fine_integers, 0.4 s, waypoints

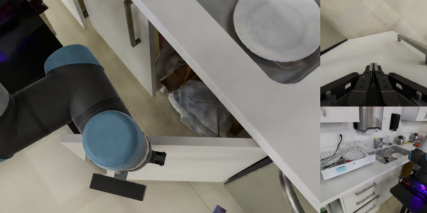R 499 -22 -70, -1 12 -99, -91 -40 -4, 1. Camera 610 -92 662, -18 24 -95, 79 61 0
49860,-2174,-7025,-25562,16616,1127,112

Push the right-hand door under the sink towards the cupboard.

48384,1062,-6909,-24525,16879,2162,12
